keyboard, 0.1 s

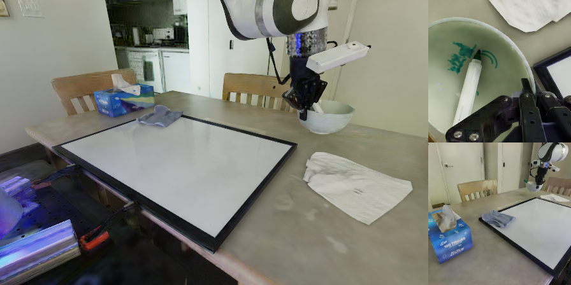R 253 198 571, 20 98 8, -90 21 -38, 6. Camera 304, 0 44 90, 100 0 0

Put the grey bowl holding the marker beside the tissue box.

> a3 q1 x6
